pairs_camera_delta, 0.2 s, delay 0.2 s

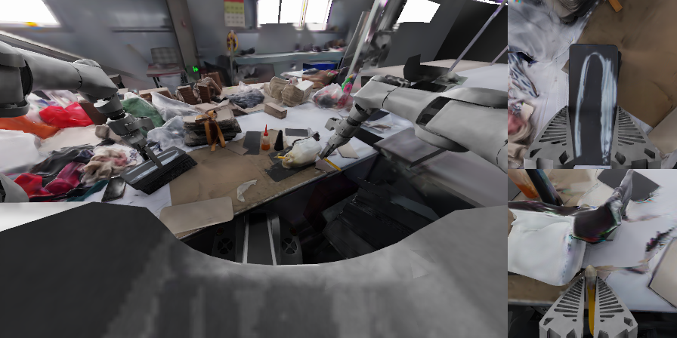R 402 -72 814, -11 56 82, 87 -34 35, 23. L -504 -34 709, 4 69 72, 86 34 -38, 107. Base. Head 0 44. Camera 561, 0 -72 -69

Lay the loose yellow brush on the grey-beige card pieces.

R: position x=-2 y=+17 z=+15 rotation rx=-0.7 ry=+1.8 rz=+1.2 grip=+14 | L: position x=-3 y=+19 z=+17 rotation rx=-0.2 ry=+0.1 rz=+0.1 grip=+13 | base forward=+0 left=+0 turn_left=+0.0 | head pan=+0.0 tilt=-0.1
